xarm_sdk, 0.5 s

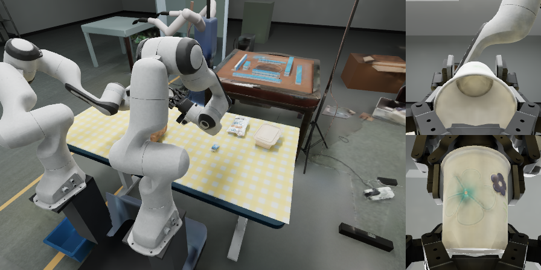R 440 -56 339, 1 86 51, -100 1 0, 52. L 440 -32 303, -1 -94 35, -100 1 0, 67. Camera -395 -589 825, 73 29 -62, 37 -93 0
right.set_servo_cartesian([440.4, -55.8, 338.7, -0.3, 59.4, 89.2])
right.set_gripper_position(518)
left.set_servo_cartesian([439.9, -31.9, 303.3, -0.1, -69.8, 89.7])
left.set_gripper_position(671)

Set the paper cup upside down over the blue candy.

right.set_servo_cartesian([440.4, -56.6, 338.9, 0.5, 59.9, 89.6])
right.set_gripper_position(520)
left.set_servo_cartesian([438.8, -32.7, 304.0, -0.1, -69.7, 89.6])
left.set_gripper_position(670)
